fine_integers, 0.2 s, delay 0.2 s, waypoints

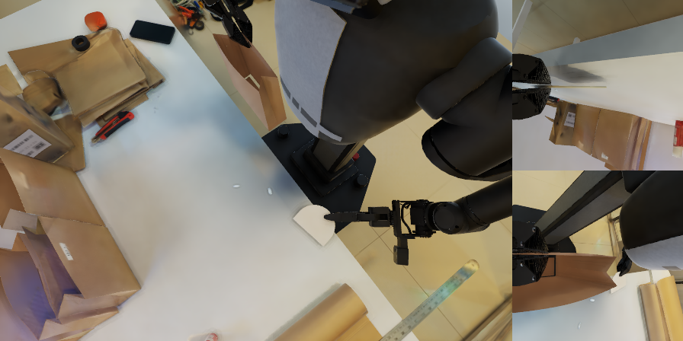R 46 -259 281, -13 74 -66, 98 0 -20, 1. L 89 204 31, 78 -58 -24, 31 2 95, 2. Camera 340 194 875, -18 -26 -95, -82 58 0
4624,-25917,28142,-17427,-15869,-5769,143,8877,20386,3138,15560,9928,5073,241

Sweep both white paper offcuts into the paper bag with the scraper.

4581,-25959,28075,-17428,-15868,-5769,0,9416,19762,4138,15786,10046,4623,0
